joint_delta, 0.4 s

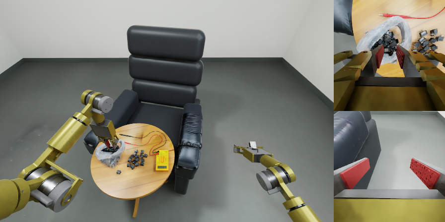R joints -100 90 -105 102 -20 -45 -158, 571 -430 56, 75 -3 -66, -2 -100 1, 83. L joints -125 -100 114 -67 -5 101 -16, 548 308 97, 3 1 -100, -18 -98 -1, 29. Torso joints 135. Base. Camera 61 0 839, 71 0 -70, 0 -100 0

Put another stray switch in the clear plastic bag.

L536554723400374490296502 B500500500
